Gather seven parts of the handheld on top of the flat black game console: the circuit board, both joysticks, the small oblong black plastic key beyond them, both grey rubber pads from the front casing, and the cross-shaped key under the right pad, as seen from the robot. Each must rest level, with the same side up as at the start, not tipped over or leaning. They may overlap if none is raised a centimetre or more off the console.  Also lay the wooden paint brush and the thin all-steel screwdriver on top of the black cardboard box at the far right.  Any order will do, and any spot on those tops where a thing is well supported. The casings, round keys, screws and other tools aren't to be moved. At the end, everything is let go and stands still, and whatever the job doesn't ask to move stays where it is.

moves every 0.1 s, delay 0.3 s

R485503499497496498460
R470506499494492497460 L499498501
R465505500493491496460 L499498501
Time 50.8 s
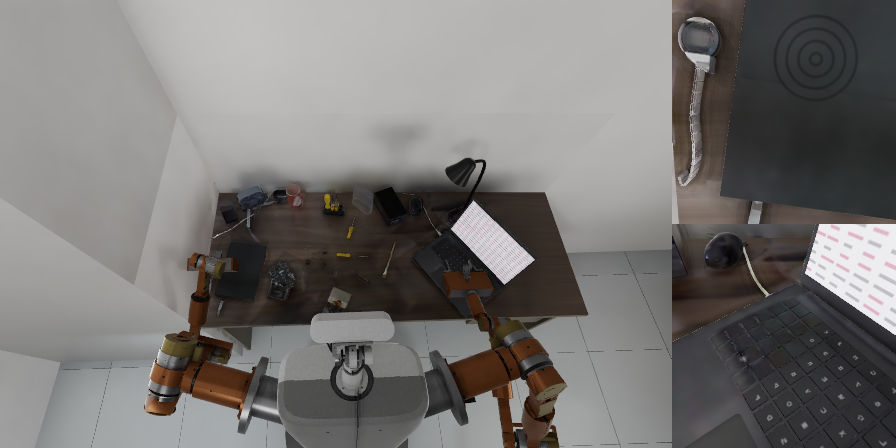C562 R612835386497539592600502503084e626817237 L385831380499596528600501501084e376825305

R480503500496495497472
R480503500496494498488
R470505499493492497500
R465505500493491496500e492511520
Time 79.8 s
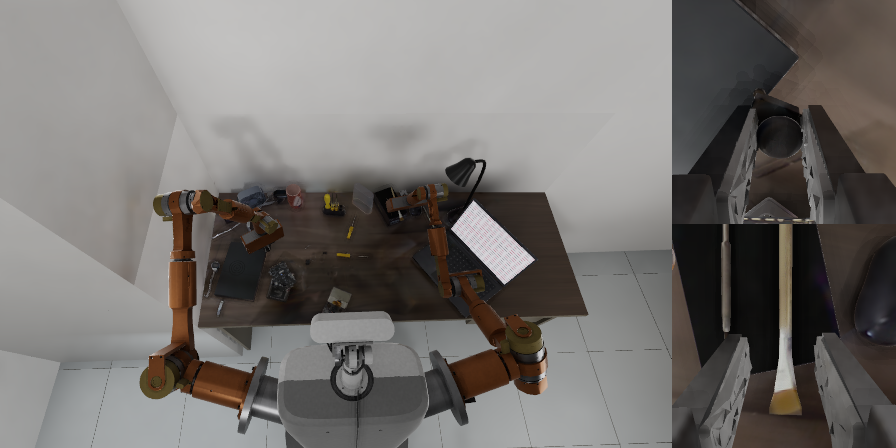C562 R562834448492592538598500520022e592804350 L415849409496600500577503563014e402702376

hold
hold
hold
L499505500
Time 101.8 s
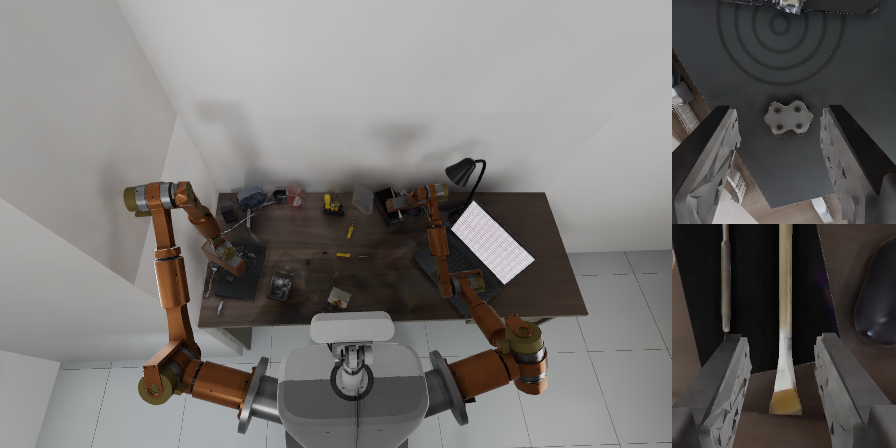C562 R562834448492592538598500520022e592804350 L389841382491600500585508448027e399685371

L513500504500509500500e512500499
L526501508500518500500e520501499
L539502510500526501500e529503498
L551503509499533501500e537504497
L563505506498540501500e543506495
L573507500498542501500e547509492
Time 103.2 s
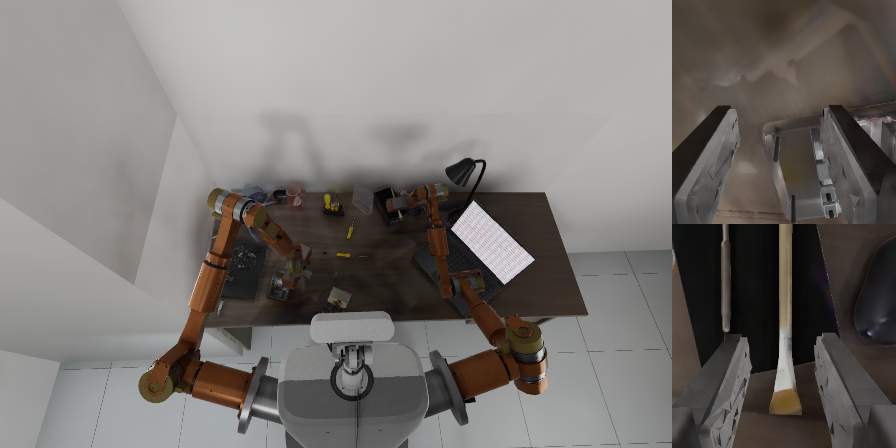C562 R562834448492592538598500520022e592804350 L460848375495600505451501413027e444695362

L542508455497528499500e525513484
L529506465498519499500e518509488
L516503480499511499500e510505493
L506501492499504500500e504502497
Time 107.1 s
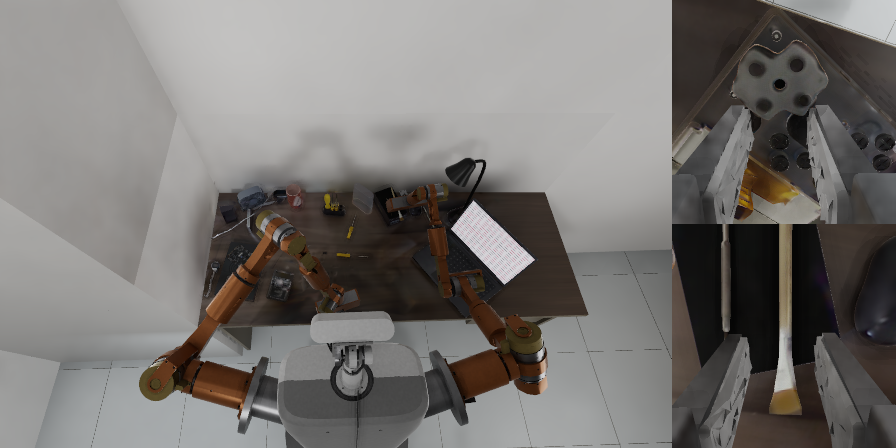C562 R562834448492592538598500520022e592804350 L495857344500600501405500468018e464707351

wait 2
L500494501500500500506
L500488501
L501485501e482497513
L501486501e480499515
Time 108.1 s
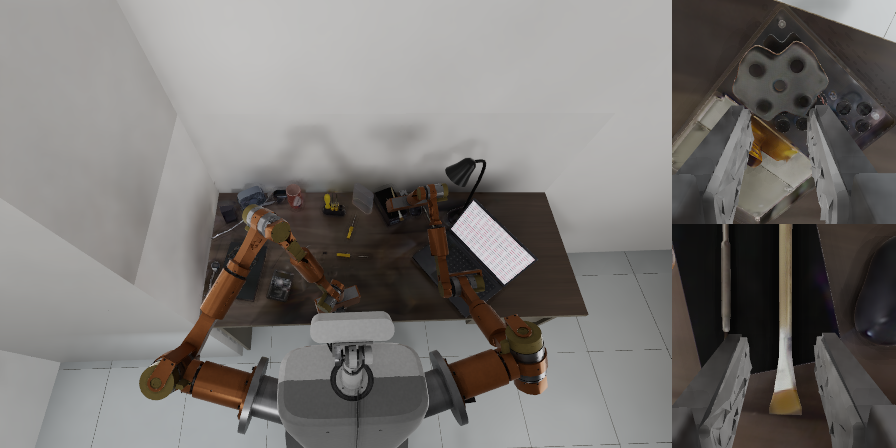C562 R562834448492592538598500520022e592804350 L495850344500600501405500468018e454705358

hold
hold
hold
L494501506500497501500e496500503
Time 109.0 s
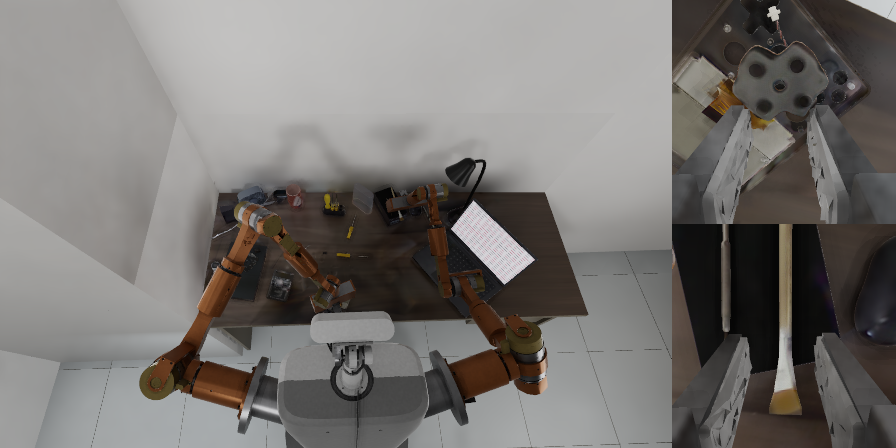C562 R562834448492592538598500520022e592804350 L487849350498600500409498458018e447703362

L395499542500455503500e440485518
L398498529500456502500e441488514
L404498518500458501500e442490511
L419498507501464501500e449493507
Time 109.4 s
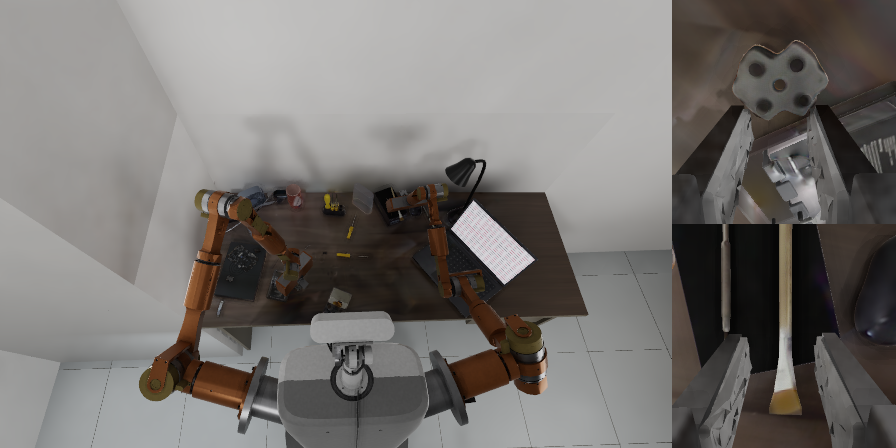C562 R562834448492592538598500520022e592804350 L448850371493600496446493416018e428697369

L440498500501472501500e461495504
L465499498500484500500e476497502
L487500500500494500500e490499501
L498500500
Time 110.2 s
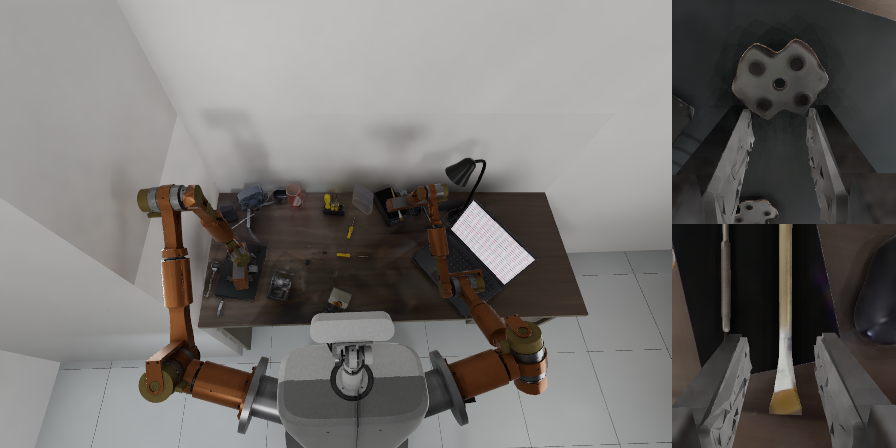C562 R562834448492592538598500520022e592804350 L403849376494600492511493401018e401693373

L500511499
L499508499
L500505500
L500505500
L500504499500500500514
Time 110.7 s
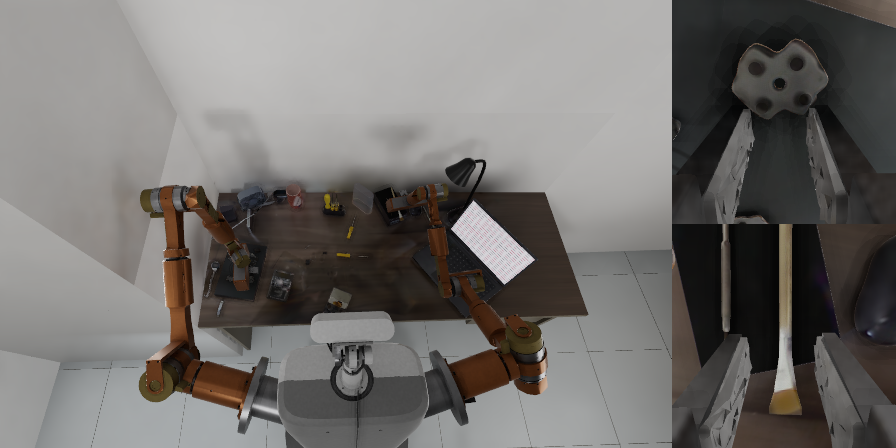C562 R562834448492592538598500520022e592804350 L404851375495600492511493401018e402695374

L500501499500500500514
hold
hold
hold
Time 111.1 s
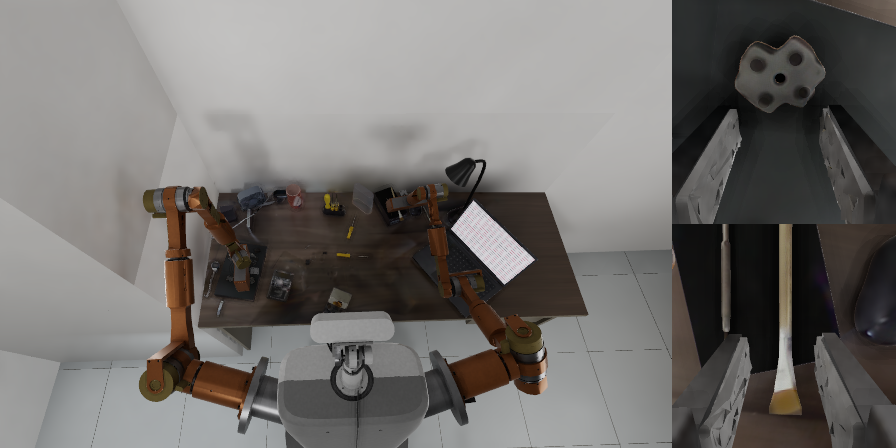C562 R562834448492592538598500520022e592804350 L404853375495600492511493401029e403696374

hold
L500494500
L500488500
L500490501
L500490501500500500495
L500487500500500500495
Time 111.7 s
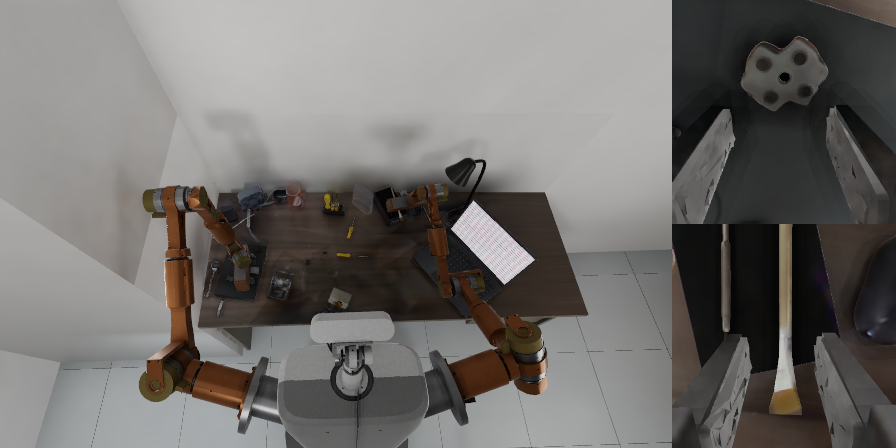C562 R562834448492592538598500520022e592804350 L404851375495600492511493401032e402695374

L500485501500500499492
L500485501500500500493
L500486501e499487494
L501491500
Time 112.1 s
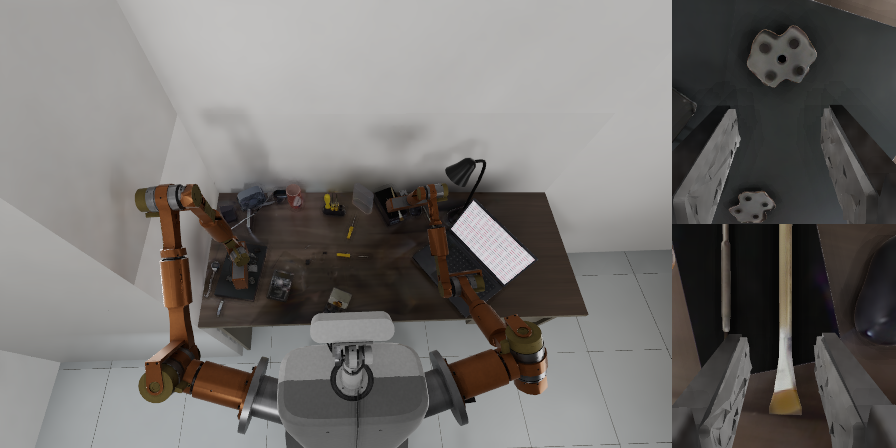C562 R562834448492592538598500520022e592804350 L404846375495600492511493401026e400690372

L500497500
hold
hold
hold
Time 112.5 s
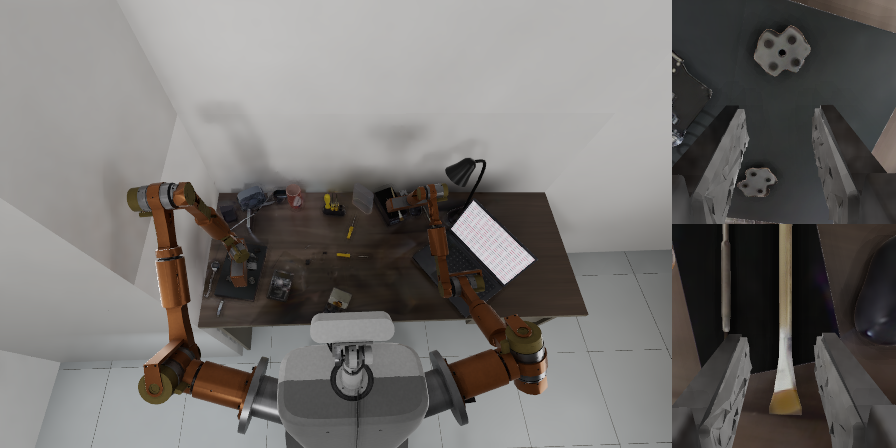C562 R562834448492592538598500520022e592804350 L404842376495600492511493401022e399686371

L506500501500503500500e504500500
L522501504500512501500e520503500
L543504506501524503500e540506498
L564507504502533504500e558511495
L582511495502540504500e569516490
L597514482502545504500e575521485
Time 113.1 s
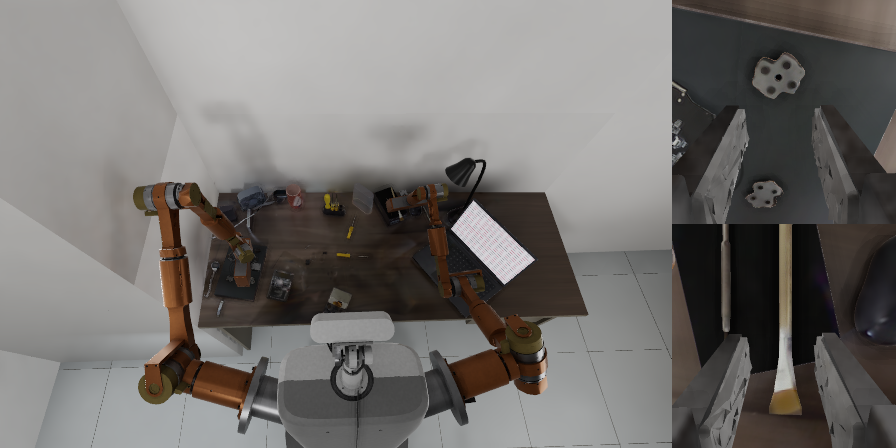C562 R562834448492592538598500520022e592804350 L413842377491599494493494400022e409688370

L605517467502546503500e576525478
L606518452502544500500e572528473
L599517441502539498500e564528471
L583514440502532497500e551525472
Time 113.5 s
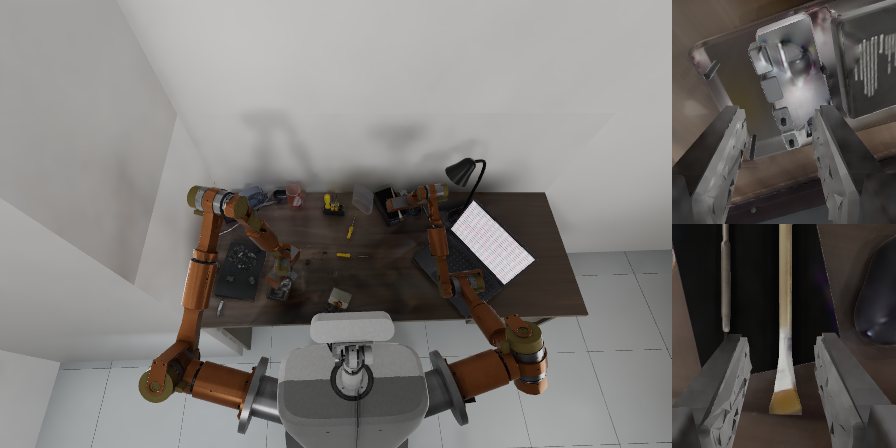C562 R562834448492592538598500520022e592804350 L447846374486599504442495418022e433694366

L564511446501525497500e539521476
L537506465500515498500e522513485
L513502486500505500500e508505494
L502500498
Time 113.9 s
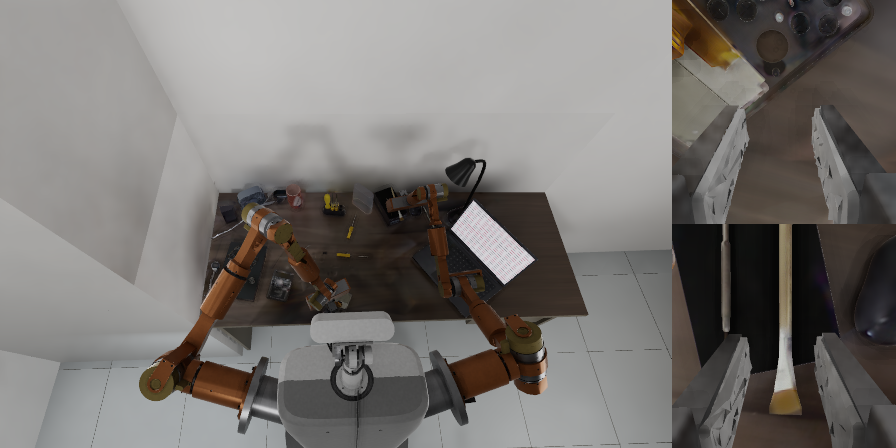C562 R562834448492592538598500520022e592804350 L490853349494599513407499463022e458704356

hold
hold
hold
L501505498e503504498
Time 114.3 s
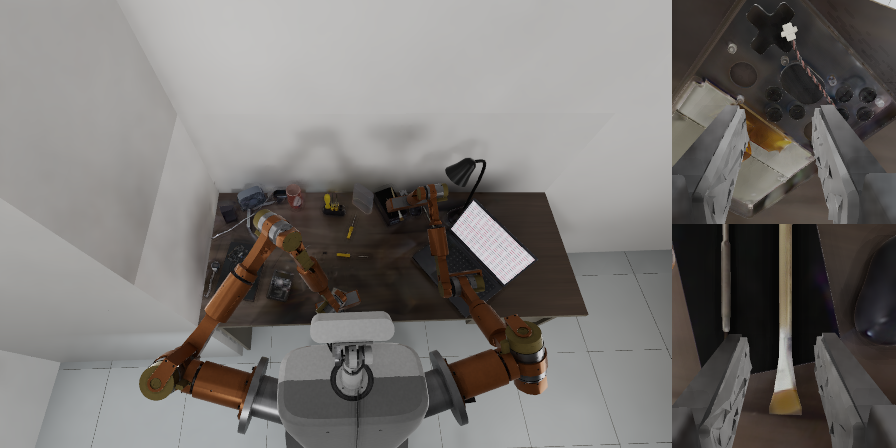C562 R562834448492592538598500520022e592804350 L493854346495599513405499468022e462707353

L504513494500497500500e508511496
L504514492500496500500e509513496
L502507495e504506498
hold
hold
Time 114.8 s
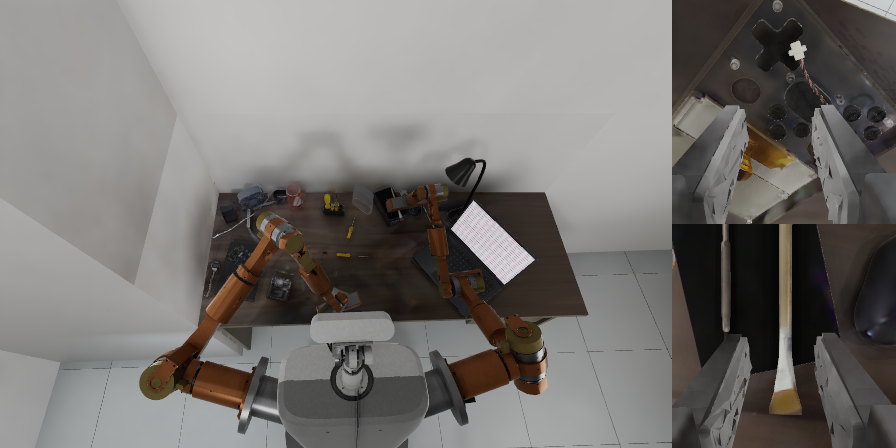C562 R562834448492592538598500520022e592804350 L494857345494599513406499465022e464709352

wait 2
L500501500
L500502499
L500503499e486514515
L500503499e481518520
L500503499
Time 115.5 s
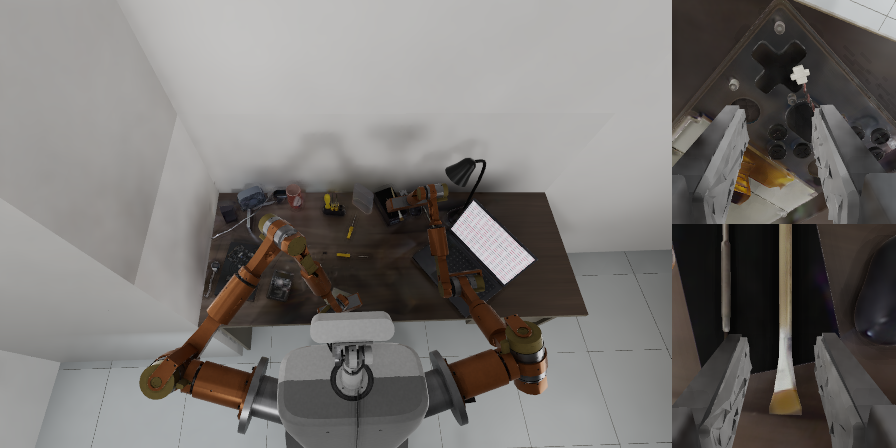C562 R562834448492592538598500520022e592804350 L494858344494599513407499464022e464711352

L501502499500501500500
L500502499e486515513
L500502499e481520517
L500503498
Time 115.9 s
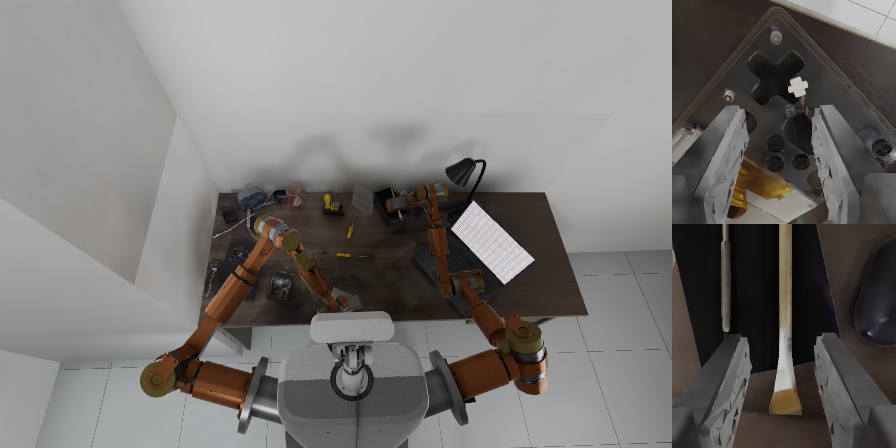C562 R562834448492592538598500520022e592804350 L495859343494599513407499464022e459717357

L500503499
L500502500e489513509
L500503500e485517511
L499504499
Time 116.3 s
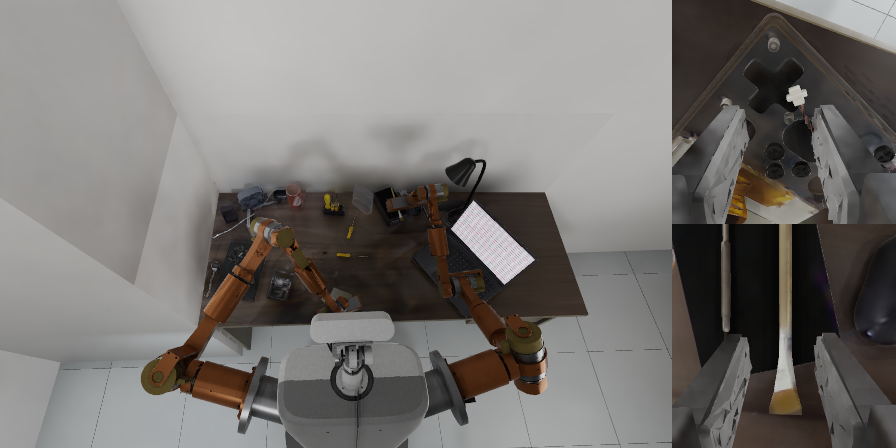C562 R562834448492592538598500520022e592804350 L494860343494599513406499465022e455721361

hold
L501501499500500499495
L501500499500500499495e494507504
L500500500500500500495e494507504
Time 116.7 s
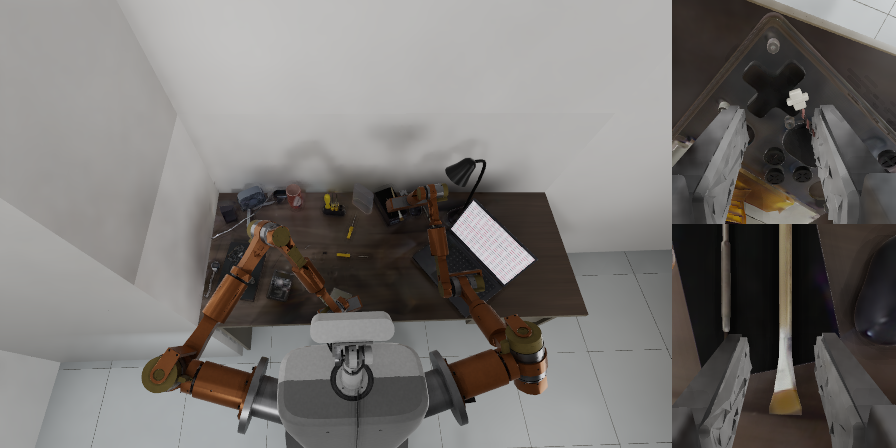C562 R562834448492592538598500520022e592804350 L495861343494599514406499465022e452725363

L500501499500500500495
L500500500500501500495
L500500501500501500495
L500500500500500500495
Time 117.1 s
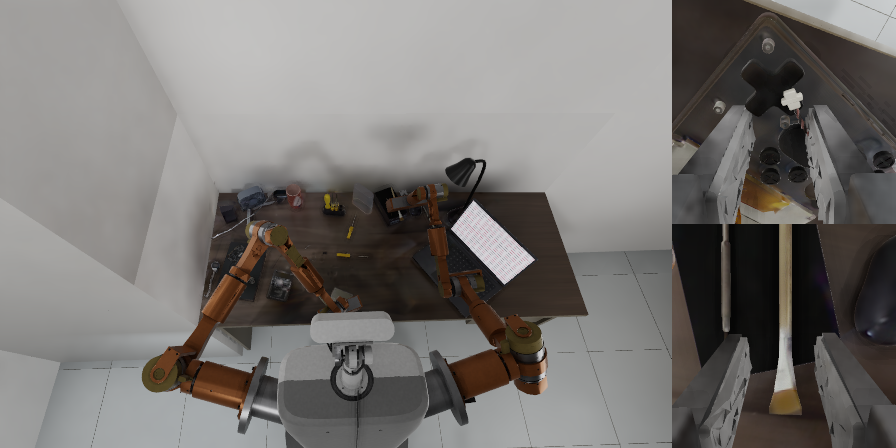C562 R562834448492592538598500520022e592804350 L495861343495599514406500465017e451727364

L500500500500500500495
L500500500500500500495
hold
hold
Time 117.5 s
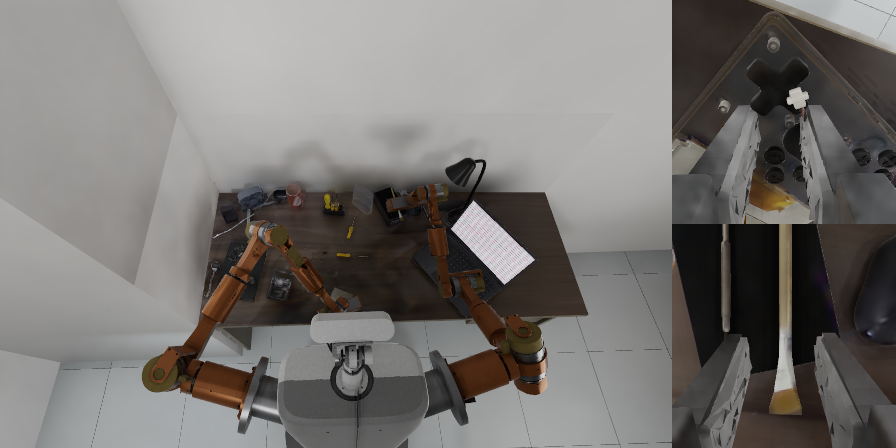C562 R562834448492592538598500520022e592804350 L495861343495599514406500465013e451727364

L499500501500500500508
hold
hold
hold
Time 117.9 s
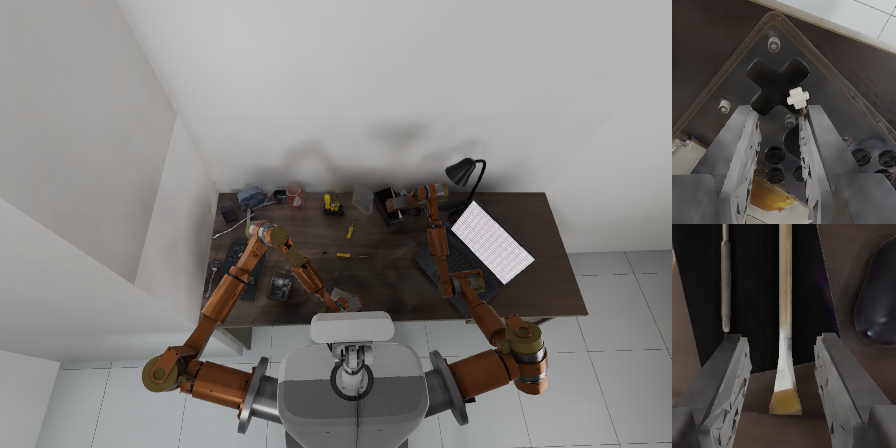C562 R562834448492592538598500520022e592804350 L495861343495599514406500465013e451727364

L501494499
L501488499
L500486501
L500486501e487501507
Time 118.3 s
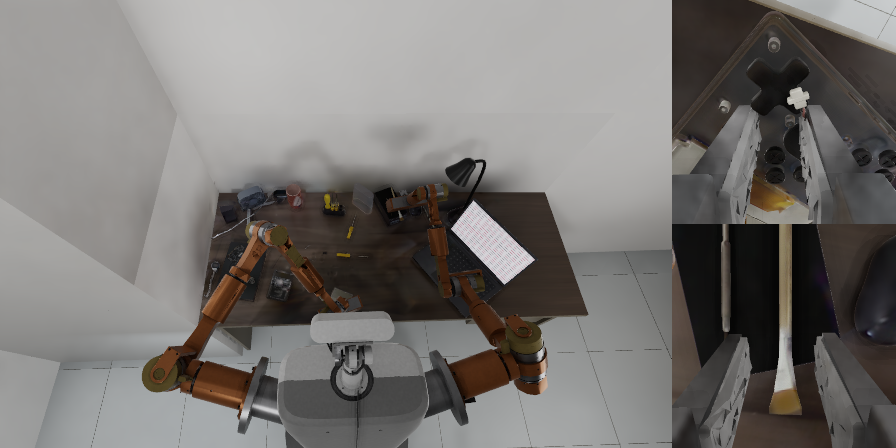C562 R562834448492592538598500520022e592804350 L495861343495599514406500465013e450726364

L500485500e486503508
L500486499
L500486500
L500486501
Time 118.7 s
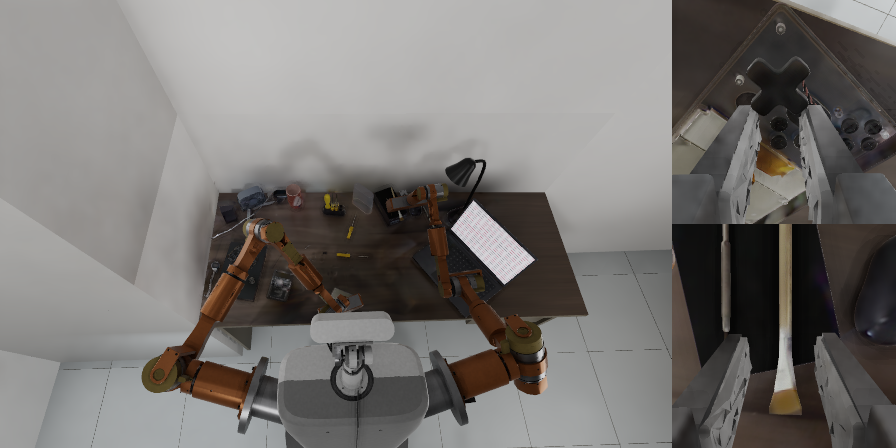C562 R562834448492592538598500520022e592804350 L495855343495599513406500465013e448724365

L501491501e491503505
L501497501e493507504
hold
hold
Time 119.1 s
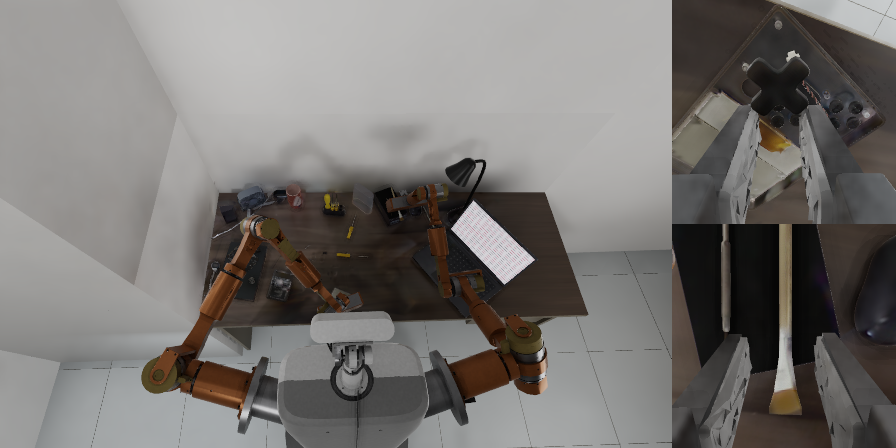C562 R562834448492592538598500520022e592804350 L495849343495599513406500465013e445722366

hold
L494501504500497501500e498498501
L476505512499490503500e493493504
L454509521498479505500e485486507
L434510530498468507500e478479509
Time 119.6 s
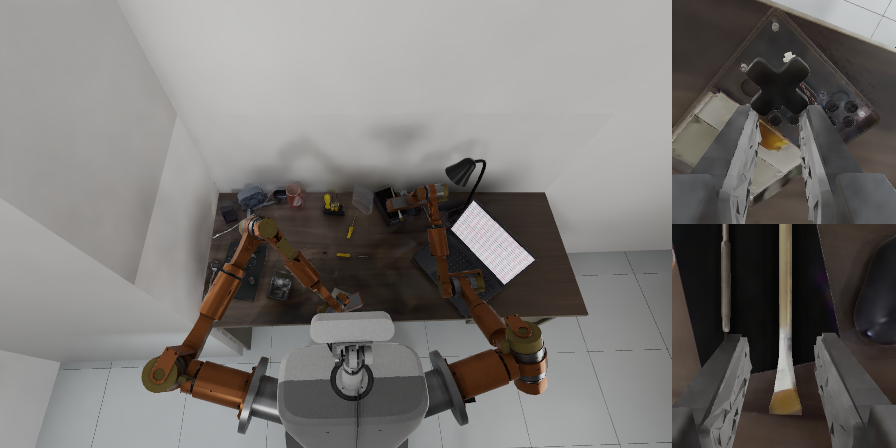C562 R562834448492592538598500520022e592804350 L495849342494599513406499465013e443722367

L421508534499459508500e473475510
L410503536500450508500e467470510
L406498534501443506500e462468509
L407493531504439505500e458467508
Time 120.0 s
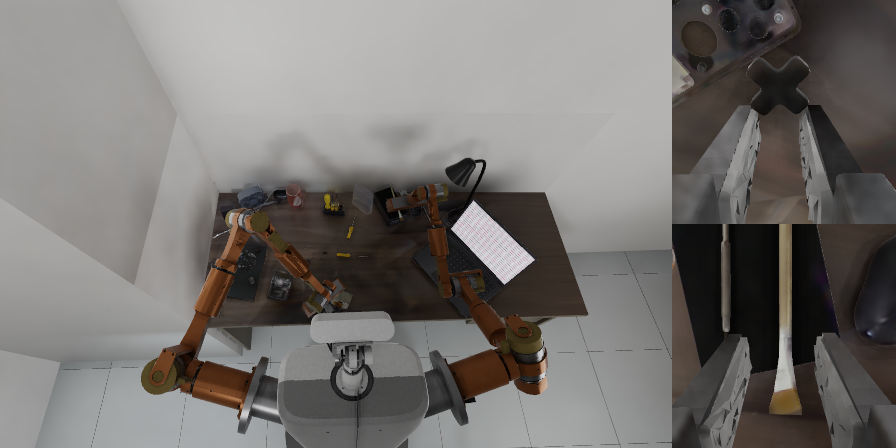C562 R562834448492592538598500520022e592804350 L472853352483598506427491433013e437716370

L413489527506437504500e457469505
L421487522507437503500e457471503
L430486518509440502500e458473501
L441487514509447501500e462477499
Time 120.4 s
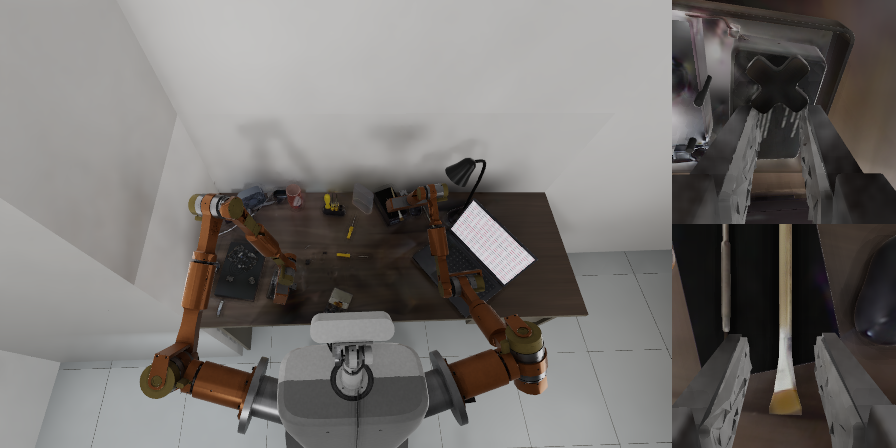C562 R562834448492592538598500520022e592804350 L428852365477596488517492402013e419702373

L452489511508456500500e467482498
L464492508506466500500e475487498
L479495504504480500500e485493498
L492498502502493500500e495497499
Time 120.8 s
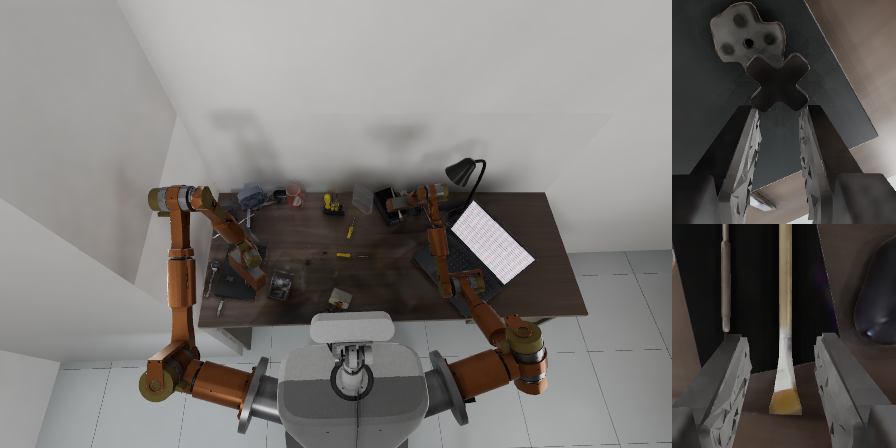C562 R562834448492592538598500520022e592804350 L404847370485598484578502437013e405693373

hold
hold
hold
hold
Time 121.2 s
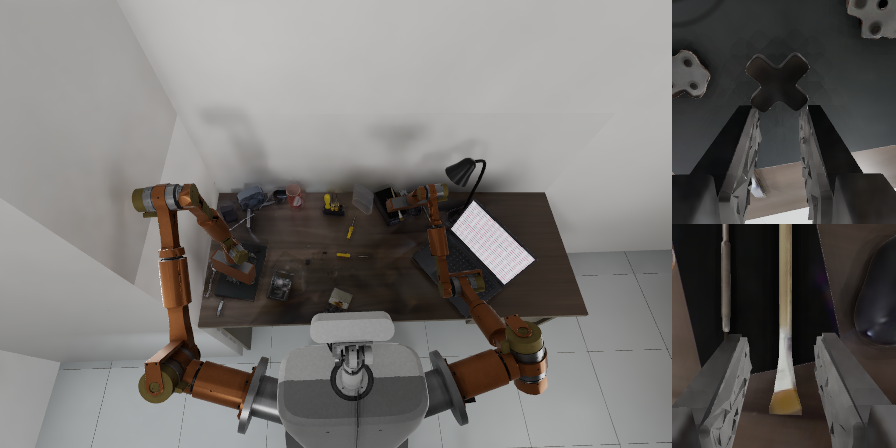C562 R562834448492592538598500520022e592804350 L396845371489598486591505459013e399690372

L500506499
L500512499
L500514499
L500513499
L500510499
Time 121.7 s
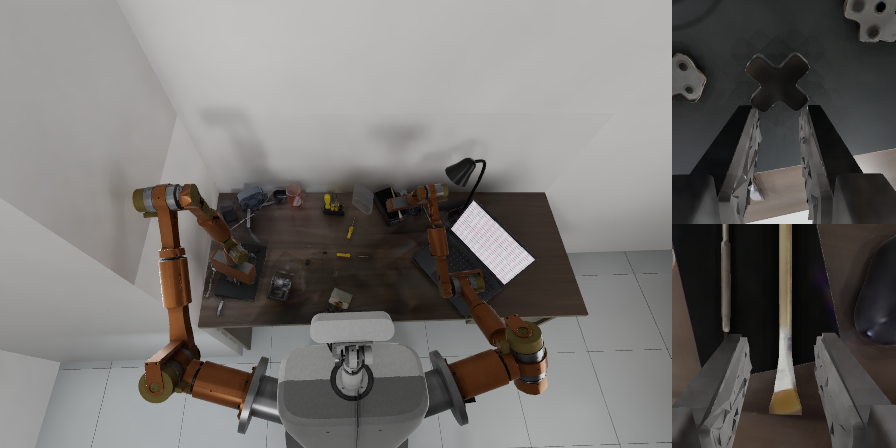C562 R562834448492592538598500520022e592804350 L397847370489598486591504459013e400692373

L500508499
L500504499499500500518
L500501500499500500518
L500500500500500500505e504500500
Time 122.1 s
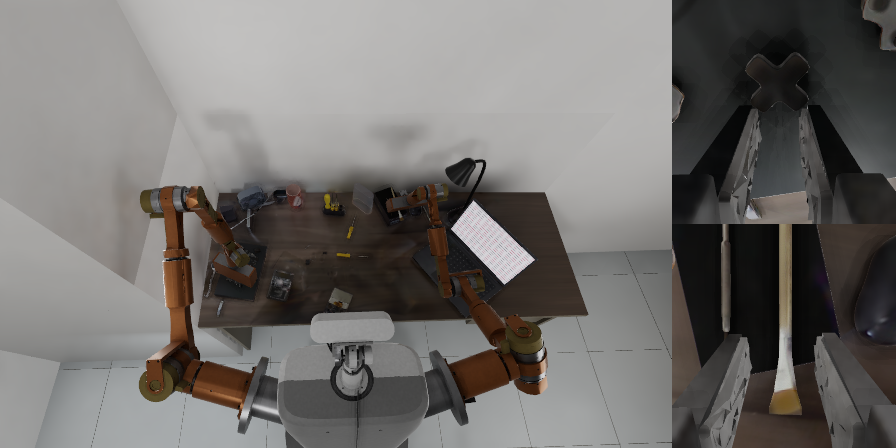C562 R562834448492592538598500520022e592804350 L396851370489598486591505459013e401696374

Le506500500
hold
hold
L500494500
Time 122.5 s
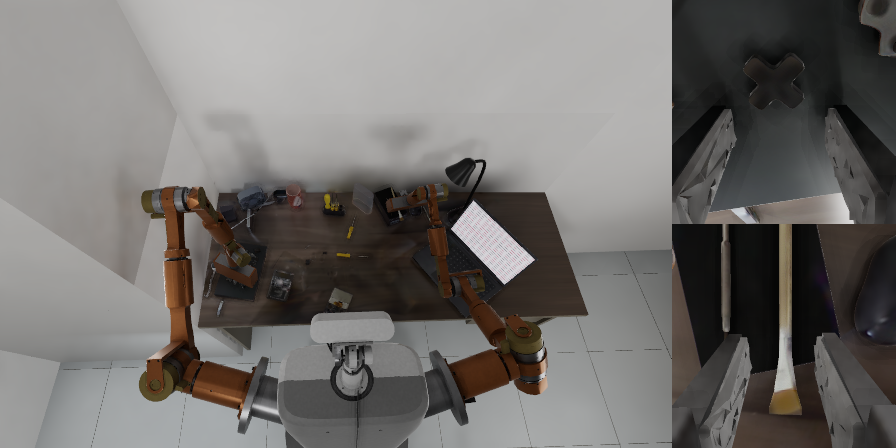C562 R562834448492592538598500520022e592804350 L397852370489598485591504459031e402697375

L500488500
L500485501
L500486501
L500486501
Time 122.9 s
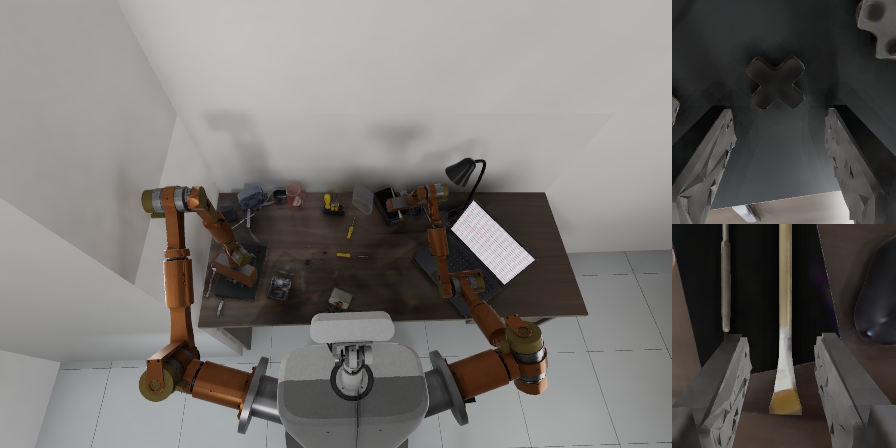C562 R562834448492592538598500520022e592804350 L397851371489598486591504459031e402695374

L500485500
L501486500
L501489500
L500495501
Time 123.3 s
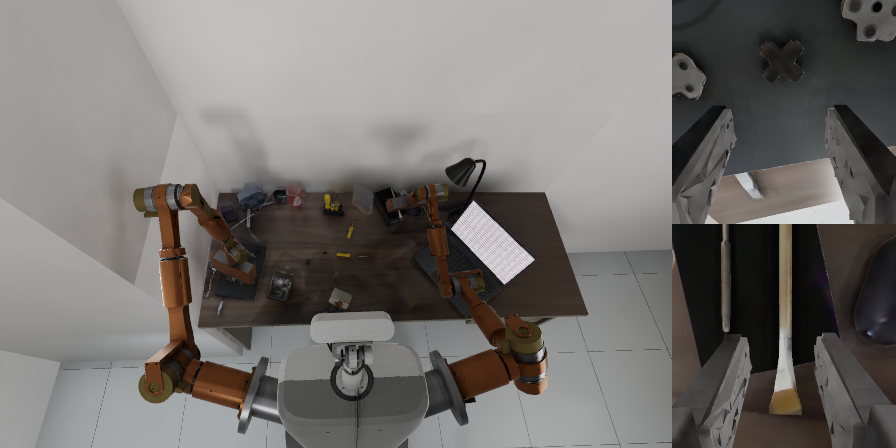C562 R562834448492592538598500520022e592804350 L397845371489598486591504459031e400690372

hold
hold
hold
L505502506501501500500e507502501
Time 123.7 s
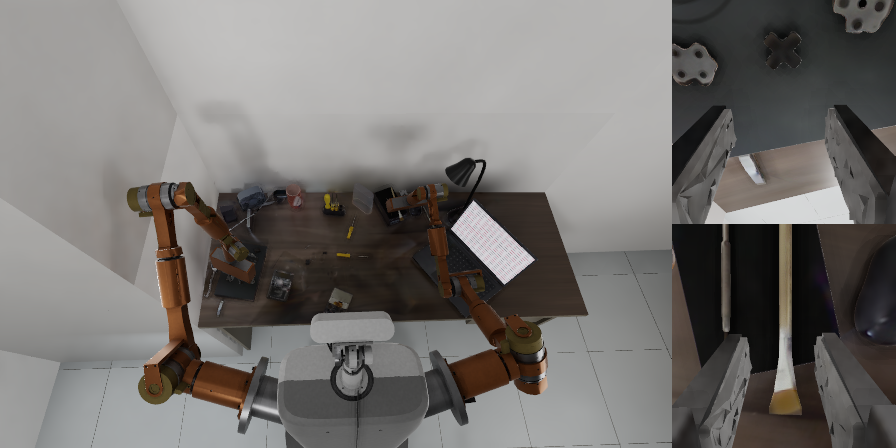C562 R562834448492592538598500520022e592804350 L397841371489598486591504459031e400687371

L521508525503505501500e520509502
L545515544506509500500e534519504
L571520550506511498500e544527504
L595523545506512496500e550534502
L608523531504511494500e550537499
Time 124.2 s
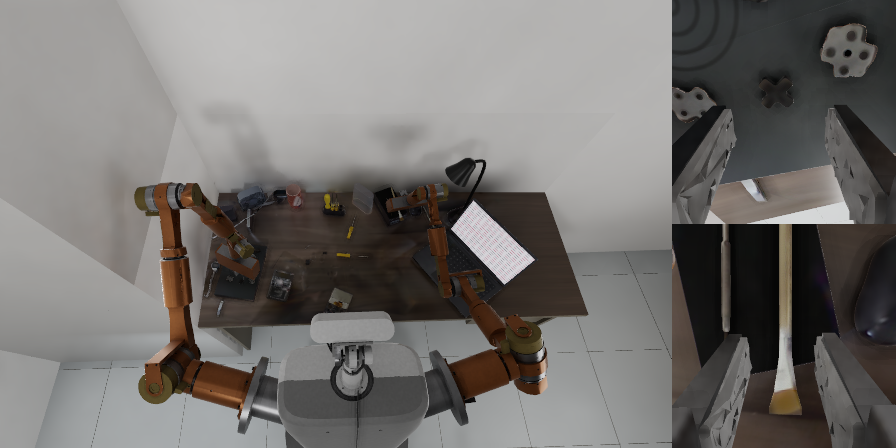C562 R562834448492592538598500520022e592804350 L403843378488599490589506455031e404689371

L605520517502509493500e544535496
L589516501501507493500e535529495
L558510496500505495500e522518496
L521504496e508508498
